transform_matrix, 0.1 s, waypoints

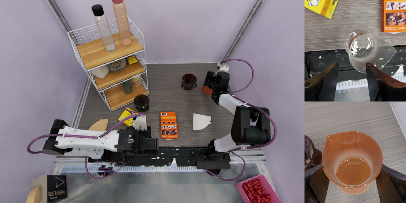R 440 -366 149, 89 -24 -38, -25 -97 2, 68. L 63 80 160, 57 -10 -81, -6 -99 8, 44. Camera -112 15 855, 49 2 -87, -1 -100 -3
right matrix: 0.378 -0.248 0.892 0.440 -0.076 -0.969 -0.237 -0.366 0.923 0.022 -0.385 0.149; gripper: 0.068
left matrix: 0.818 -0.059 0.572 0.063 -0.001 -0.995 -0.102 0.080 0.576 0.083 -0.814 0.160; gripper: 0.044

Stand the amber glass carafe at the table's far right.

right matrix: 0.281 -0.273 0.920 0.482 -0.071 -0.962 -0.264 -0.389 0.957 0.009 -0.290 0.151; gripper: 0.027
left matrix: 0.824 -0.042 0.565 0.056 -0.001 -0.997 -0.073 0.083 0.567 0.060 -0.822 0.161
